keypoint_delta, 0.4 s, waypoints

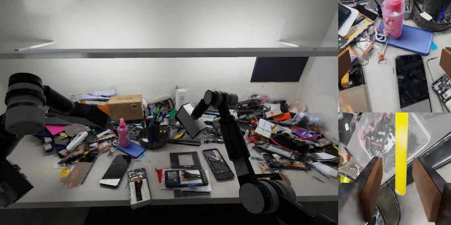R 60 502 654, -31 87 39, 53 50 -68, 24. L -256 350 500, 16 79 60, 96 0 -27, 74. Base. Camera 557, 0 50 87, 100 0 0

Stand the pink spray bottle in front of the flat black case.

R549489493525515494515505493 L500500500 B500500500
